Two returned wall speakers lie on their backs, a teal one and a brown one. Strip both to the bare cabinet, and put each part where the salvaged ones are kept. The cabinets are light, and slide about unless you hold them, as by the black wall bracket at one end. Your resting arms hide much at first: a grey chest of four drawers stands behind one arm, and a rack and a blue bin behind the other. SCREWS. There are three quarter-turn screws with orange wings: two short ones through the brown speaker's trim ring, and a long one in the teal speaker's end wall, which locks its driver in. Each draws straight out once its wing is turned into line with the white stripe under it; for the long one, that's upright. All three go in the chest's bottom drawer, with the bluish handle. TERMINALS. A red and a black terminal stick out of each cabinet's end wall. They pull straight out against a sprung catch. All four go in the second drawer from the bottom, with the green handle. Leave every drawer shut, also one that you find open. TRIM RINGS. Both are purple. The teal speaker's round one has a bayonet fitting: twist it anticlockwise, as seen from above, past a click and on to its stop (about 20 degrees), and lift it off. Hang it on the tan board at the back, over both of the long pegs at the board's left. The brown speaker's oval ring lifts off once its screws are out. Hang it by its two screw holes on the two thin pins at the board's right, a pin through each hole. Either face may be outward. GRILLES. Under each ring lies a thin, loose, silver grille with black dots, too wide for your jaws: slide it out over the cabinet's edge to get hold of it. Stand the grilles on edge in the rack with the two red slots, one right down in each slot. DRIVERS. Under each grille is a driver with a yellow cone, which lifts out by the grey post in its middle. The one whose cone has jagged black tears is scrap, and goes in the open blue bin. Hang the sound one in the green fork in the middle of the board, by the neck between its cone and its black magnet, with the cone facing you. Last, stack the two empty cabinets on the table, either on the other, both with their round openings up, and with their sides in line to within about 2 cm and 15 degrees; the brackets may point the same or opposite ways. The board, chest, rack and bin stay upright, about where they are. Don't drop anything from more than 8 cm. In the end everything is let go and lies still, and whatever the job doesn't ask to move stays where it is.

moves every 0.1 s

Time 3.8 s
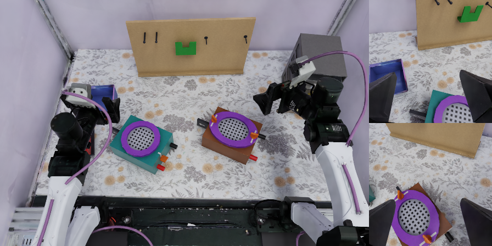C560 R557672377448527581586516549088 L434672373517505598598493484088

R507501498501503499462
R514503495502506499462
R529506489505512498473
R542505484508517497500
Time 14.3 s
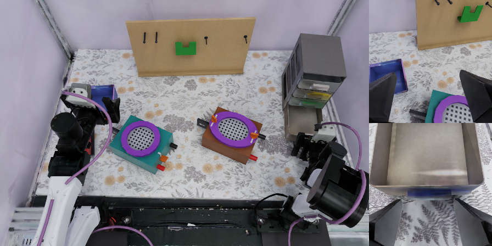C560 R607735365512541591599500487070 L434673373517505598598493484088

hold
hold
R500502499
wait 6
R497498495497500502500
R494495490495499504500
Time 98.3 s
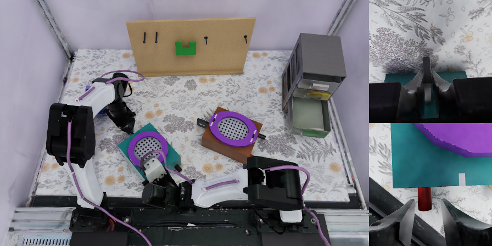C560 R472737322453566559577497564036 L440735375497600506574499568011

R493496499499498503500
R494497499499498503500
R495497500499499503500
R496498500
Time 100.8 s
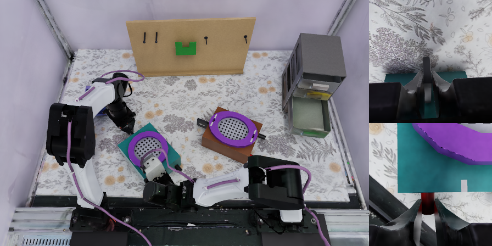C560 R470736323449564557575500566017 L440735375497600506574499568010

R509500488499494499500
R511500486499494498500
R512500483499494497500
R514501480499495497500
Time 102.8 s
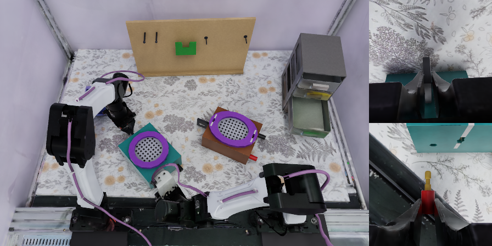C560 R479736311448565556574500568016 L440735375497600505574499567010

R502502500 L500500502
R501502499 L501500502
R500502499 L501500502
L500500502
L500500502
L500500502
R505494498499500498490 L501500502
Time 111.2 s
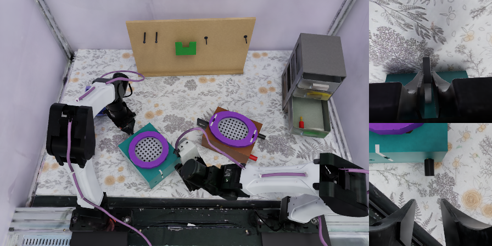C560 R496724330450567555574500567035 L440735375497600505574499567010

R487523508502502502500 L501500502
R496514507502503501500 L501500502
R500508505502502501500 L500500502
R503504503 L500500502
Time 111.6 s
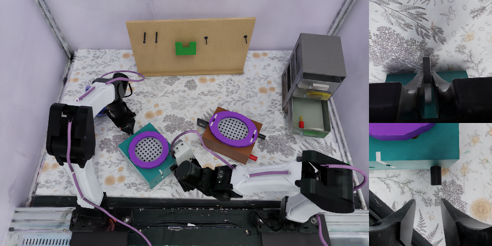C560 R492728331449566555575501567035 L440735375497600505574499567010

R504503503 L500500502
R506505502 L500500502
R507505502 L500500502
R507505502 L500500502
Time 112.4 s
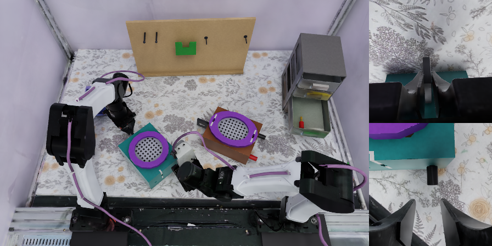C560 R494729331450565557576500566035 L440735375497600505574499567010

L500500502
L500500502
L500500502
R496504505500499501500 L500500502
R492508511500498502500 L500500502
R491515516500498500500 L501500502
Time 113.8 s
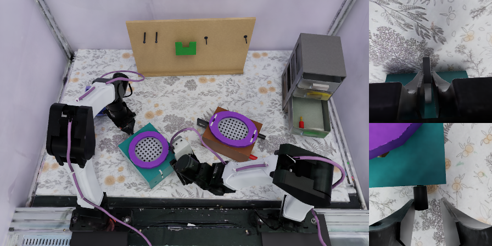C560 R492737339452565558576498565035 L440735375497600505574499567010

R490498498499497502500 L501500502
R491498498499497501500 L501500502
R492497499 L501500502
R494496500 L500500502
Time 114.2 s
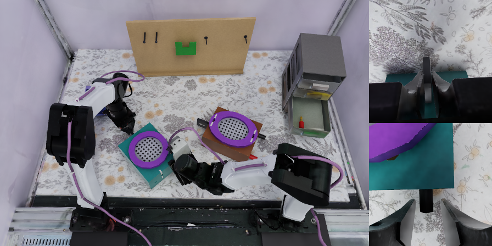C560 R490737339450565557574500567035 L440735375497600505574499567010

R497498500 L500500502
L500500502
R502501499 L500500502
R502501500 L501500502
R502501500 L501500502
R502501500 L501500502
R502501500 L500500502
L500500502
R502501500 L500500502
L500500502
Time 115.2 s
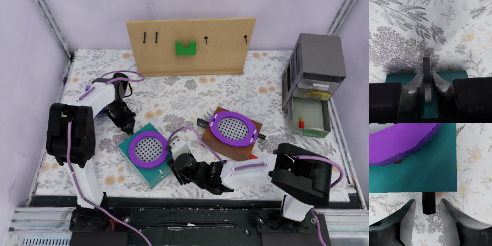C560 R489736339449565556574500567035 L440735375497600505574499567010

R501501500500501500487 L500500502
R501501500500501500487 L500500502
R501500500500501500490 L501500502
L501500502
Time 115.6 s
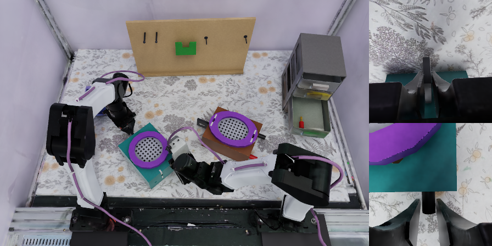C560 R489736339449565556574500567022 L440735375497600505574499567010

L501500502
L500500502
R500500500500501500490 L500500502
R500500500500501500490 L500500502
R500500500500501500492 L500500502
L500500502
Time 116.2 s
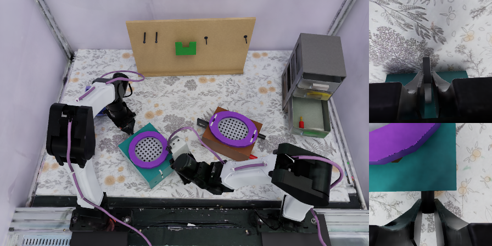C560 R489736339449566556574500567016 L440735375497600505574499567010

L500500502
L501500502
R502500500500502500507 L501500502
R503500499500503500500 L501500502
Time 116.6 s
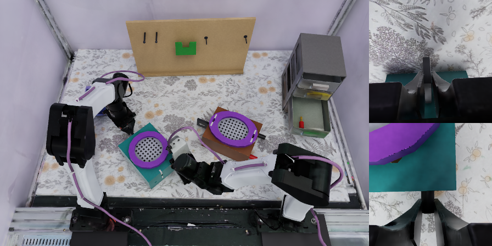C560 R489736339449565556575501566016 L440735375497600505574499567010

R505500497500504500500 L500500502
R507500496501505500500 L500500502
R509500494501505499500 L500500502
R511501492500505499500 L500500502
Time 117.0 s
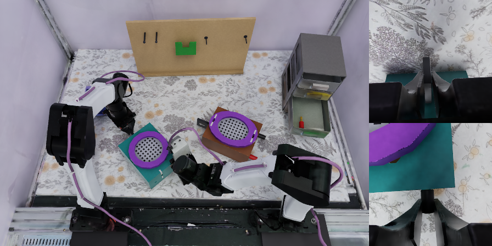C560 R489736339451564559578501563016 L440735375497600505574499567010

R513501489500504498500 L500500502
R516502486499503498500 L501500502
R518502484 L500500503
R521503482 L500500503
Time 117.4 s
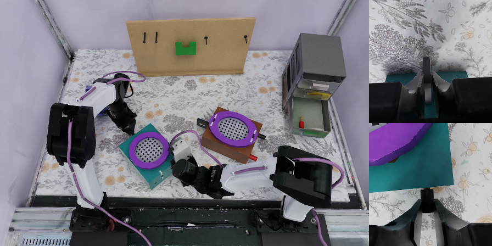C560 R490735337453563561580501560016 L441736374497600504575499566010

R523503480498499497500 L498500504
R524505479498498496500 L496499506
R525507479498497495500 L494499507502498501491
R525508479498496495500 L494499508503498502491
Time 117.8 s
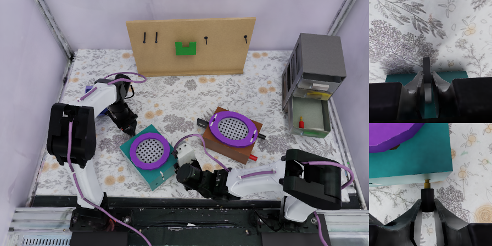C560 R493734333451563561579502561016 L442736373498600503575499566010

R525509480498496495500 L494499508503498502491
R524508482499496496500 L494499508503499502491
R518507486499497497500 L494499508503499502491
R511502491 L495499508503499502491
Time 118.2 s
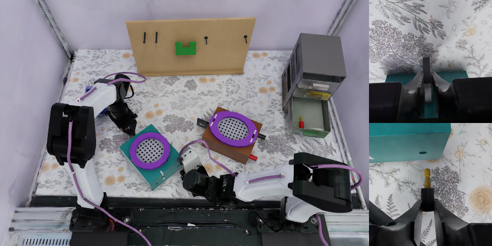C560 R498736329452565559578499563016 L442736373498600503574499567010

R505500495 L495499508503499502491
R505500496 L495499508503499502491
R505500496 L495498508503500502491
R505500496 L495499508503500502491
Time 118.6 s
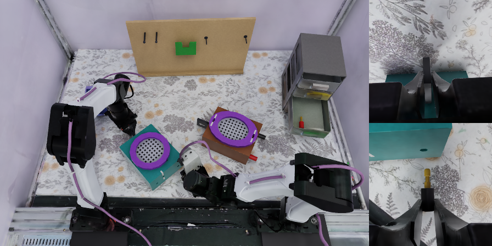C560 R499737329452565559577499563016 L442736373498600503574499567010

R503499497 L495499508503500502491
R501499498 L495499508503500502491
L495498508503500502491
L495499508503500502491
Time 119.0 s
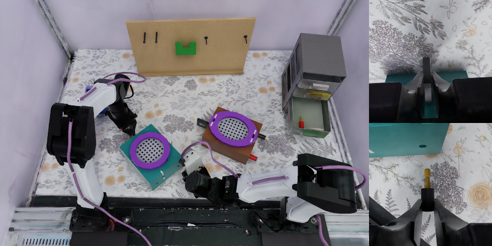C560 R500736328452565559577500564016 L442736373498600503574499567010

L495499508503500502491
L495499508503500502491
L495498508503500502491
L495498508503500502491
L495499508503500502491
L495499508503500502491
L495499508503500502491
R506492498499500498490 L495498508503500502491
R513486495499500495490 L495499508503500502491
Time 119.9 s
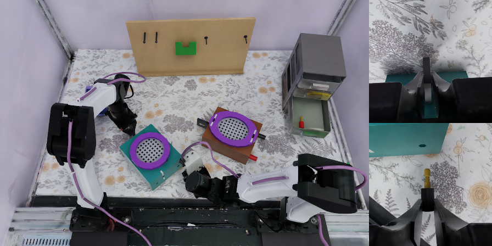C560 R500736328452565559577499564016 L442736373498600503574499567010

R518467497498501494490 L495499508503500502491
R521451501498502494490 L495499508503500502491
R525447511498505496490 L495499508503500502491
R532450517497507496490 L495499508503500502491
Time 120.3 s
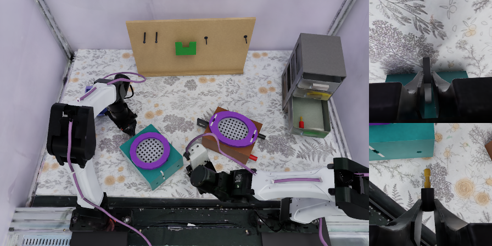C560 R504720329452564560578501562015 L442736373498600503574499567010

R553470524496510494490 L495499508503500502491
R566484525494511492490 L495499508503500502491
R577490526494511492490 L495498508503500502491
R582493525494510492490 L495499508503500502491
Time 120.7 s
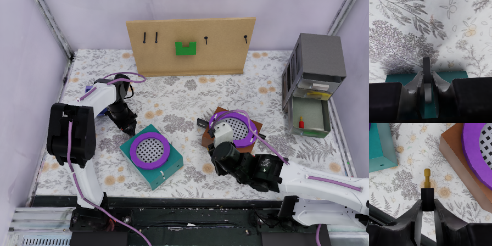C560 R522709340461564567588504547015 L442736373498600503574499567010

R585498524493509492490 L495499508503500502491
R583499523492508492490 L495499508503500502491
R581499524492507492490 L495499508503500502491
R577497524492506493490 L495499508503500502491
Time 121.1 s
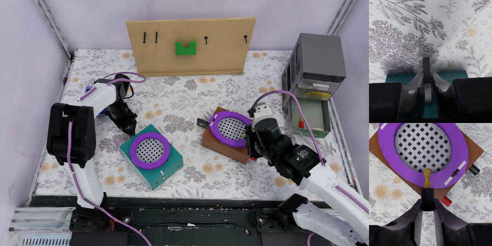C560 R551706352479567572597502526015 L442736373498600503574499567010

R574492526493505495490 L495499508503500502491
R570483529495505497490 L495499508503500502491
R569478533497505499490 L495499508503500502491
R569478535497506499490 L495499508503500502491
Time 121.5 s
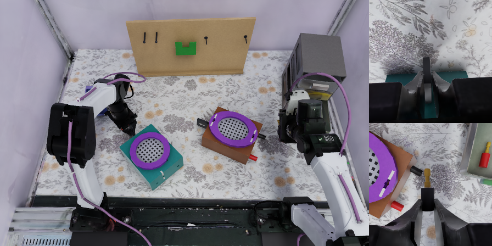C560 R578703362496571571600500505015 L442736373498600503574499567010

R568480535497506500490 L495499508503500502491
R568480535497506500490 L495499508503500502491
R560483533499505500490 L495499508503500502491
R553485530500505500490 L495499508503500502491
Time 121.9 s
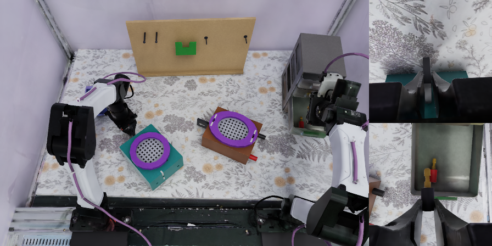C560 R601698372508573568599499490015 L442736373498600503574499567010

R542500523502503500490 L495499508503500502491
R536511519503502500490 L495499508503500502491
R528523514504500500490 L495499508503500502491
R520531512503499500490 L495499508503500502491
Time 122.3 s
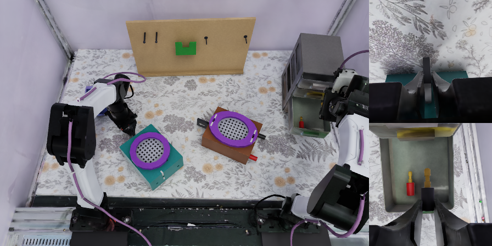C560 R612702376513572568598498483015 L442736373498600503574499567010

R511536510502497501490 L495498508503500502491
R507534511502497501490 L495499508503500502491
R505531513503496500490 L495499508503500502491
R504530513503496500490 L495499508503500502491
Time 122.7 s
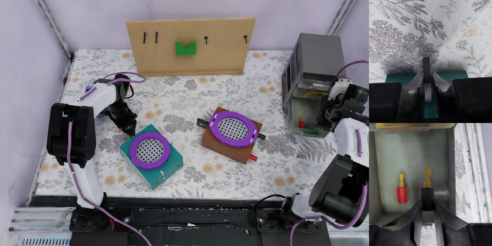C560 R614713377513573567598498482015 L442736373498600503574499567010

R502530510502496501490 L495499508503500502491
R501529508500496502490 L495498508503500502491
R500519507501496501490 L495499508503500502491
R500510506501497501490 L495499508503500502491
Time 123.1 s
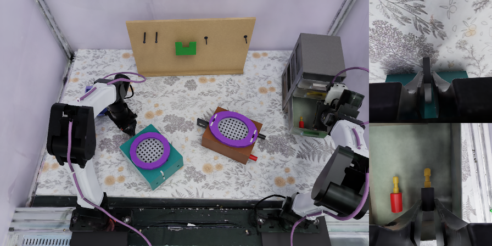C560 R615720378513573567598499482015 L442736373498600503574499567010

R499505505502497501514 L495499508503500502491
R499503504501497501512 L495499508503500502491
R498504503500497501510 L495499508503500502491
R498505502500497502500 L495499508503500502491
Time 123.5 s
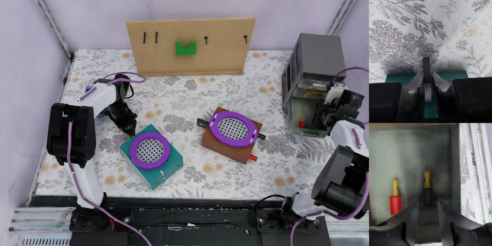C560 R615720379513572568598498483027 L442736373498600503574499567010

R498505501499497502500 L495499508503500502491
R498505501499497502500 L495499508503500502491
R499503500 L495499508503500502491
L495498508503500502491
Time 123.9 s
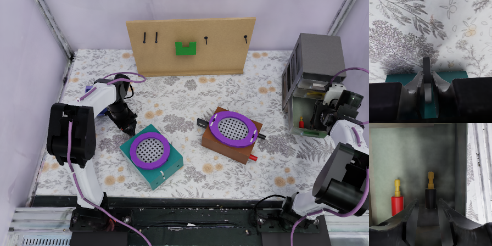C560 R614721379510573568599500486027 L442736373498600503574499567010

L495499508503500502491
L495499508503500502491
L495499508503500502491
L495499508503500502491
L495499508503500502491
L495499508503500502491
L495499508503500502491
L495498508503500502491
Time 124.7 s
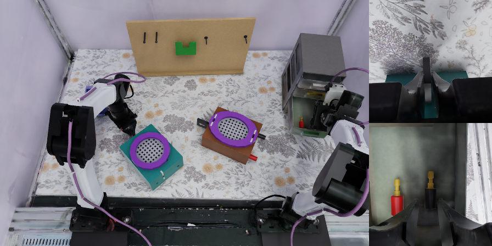C560 R614721379510573568599500486027 L442736373498600503574499567010

L495499508503500502491
R501498501 L495499508503500502491
R501498501 L495498508503500502491
R501498501 L495499508503500502491
R499489497500500500500 L495499508503500502491
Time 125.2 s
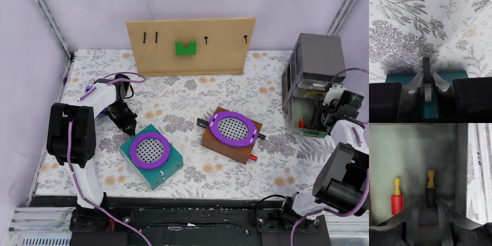C560 R614721379509573567599500486027 L442736373498600503574499567010

R497481492498500501500 L495499508503500502491
R494466489498499501500 L495499508503500502491
R491453487499497500500 L495498508503500502491
R478457486500492498516 L495499508503500502491
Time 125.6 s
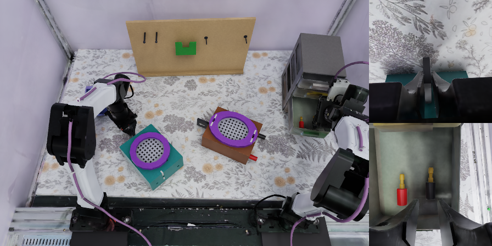C560 R614712378509574567599500486028 L442736373498600503574499567010

R466469484499487498516 L495499508503500502491
R444489478496479499512 L495499508503500502491
R428500476494472499500 L495499508503500502491
R418504474493468498500 L495499508503500502491
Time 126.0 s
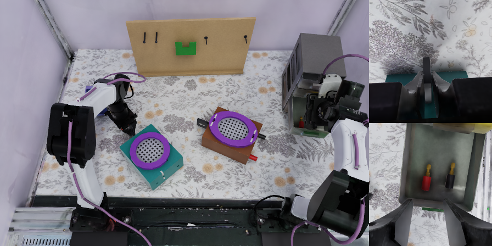C560 R600704374499573568600497505042 L442736373498600503574499567010

R415509469492467498500 L495499508503500502491
R416512468491467498500 L495499508503500502491
R418513467491467498500 L495499508503500502491
R420513468491468497500 L495498508503500502491
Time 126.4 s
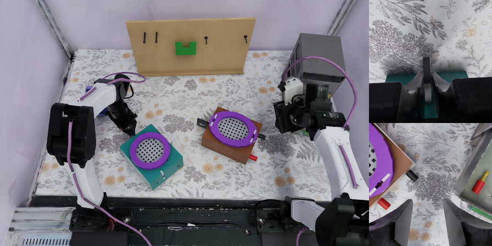C560 R573703367477576561591495540042 L442736373498600503574499567010

R422513468491468496500 L495499508503500502491
R424512468492469495500 L495499508503500502491
R426509471494470494500 L495499508503500502491
R427506474495471494500 L495499508503500502491
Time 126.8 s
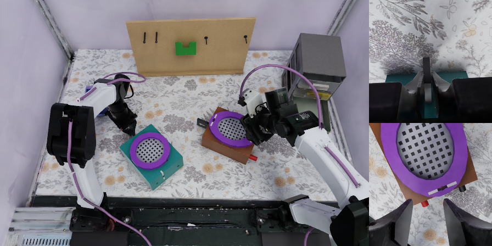C560 R547706358460581543570496572042 L442736373498600503574499567010

R426503478496471495500 L495498508503500502491
R426501478497471495500 L495499508503500502491
R426502478497471494500 L495498508503500502491
R427502476498470494500 L495498508503500502491
